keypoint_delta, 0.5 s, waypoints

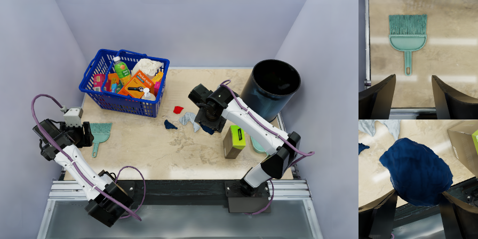R 129 754 386, 15 93 33, 89 2 -45, 63. L -398 786 348, -1 71 71, 100 0 1, 55. Camera 978, 1 88 48, 100 -1 0

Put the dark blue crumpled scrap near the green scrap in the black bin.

R670405595503479533501483551 L500500500500499500500499500
